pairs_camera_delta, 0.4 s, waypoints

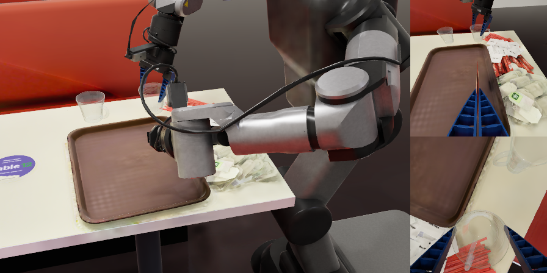R -161 -131 1451, -25 92 30, -67 -39 63, 85. L -73 3 1097, -20 -4 98, 97 -10 20, 2. Camera 739, 0 -85 -53

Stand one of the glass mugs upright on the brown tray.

R: position x=-2 y=-16 z=-11 rotation rx=-0.1 ry=-0.3 rz=+0.2 grip=-14 | L: position x=-6 y=+8 z=-11 rotation rx=+3.5 ry=+0.4 rz=-0.5 grip=-2
